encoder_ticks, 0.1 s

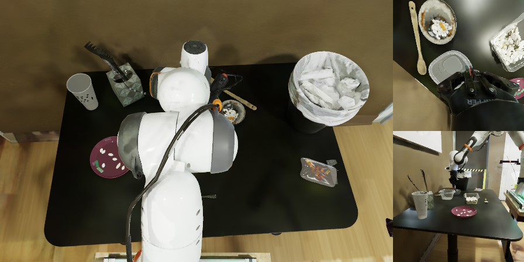R joints -3 36 -1 -104 2 142 -66, 650 -39 134, 1 0 -100, -87 49 0, 8. Camera 33 -48 1137, 45 0 -89, 1 -100 0
2014,2462,2042,863,2067,3658,1296,8

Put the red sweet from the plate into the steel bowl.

1933,2532,2009,994,2092,3587,1424,0
